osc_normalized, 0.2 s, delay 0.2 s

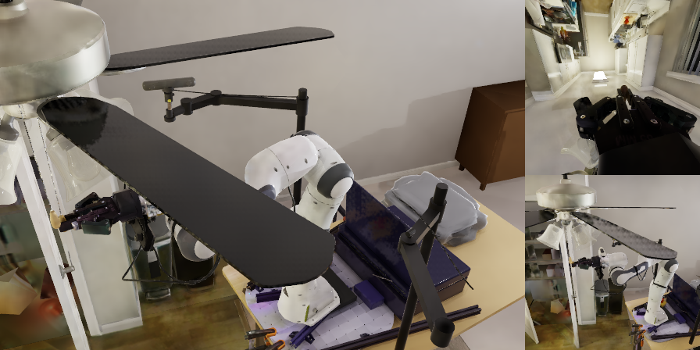R 662 43 765, 100 -5 1, 5 100 1, 16. Camera 719 987 1510, -41 -70 -59, -86 50 0

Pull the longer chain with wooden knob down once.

[0.001, 0.002, -0.033, 0.002, 0.006, 0.002, 1.00]
